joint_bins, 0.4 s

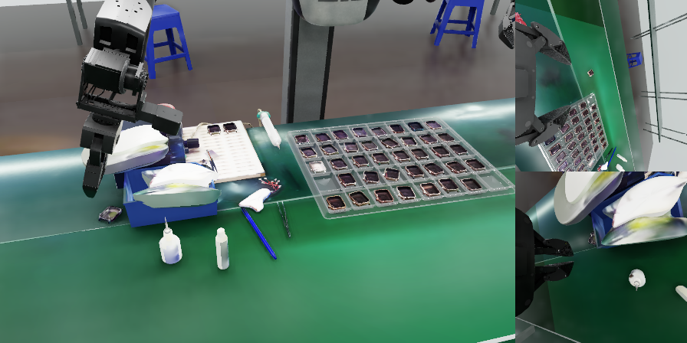R joints -53 -59 56 -54 32 5 74, 464 -658 132, -1 -34 -94, 99 -15 5, 11. L joints 33 9 61 -139 0 45 -76, 267 459 247, 76 -28 -59, -36 -93 -2, 92. Camera 1150 -482 650, -78 18 -60, 22 98 0

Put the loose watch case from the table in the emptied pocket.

137 149 112 161 142 122 128 32 128 128 128 128 128 128 128 255
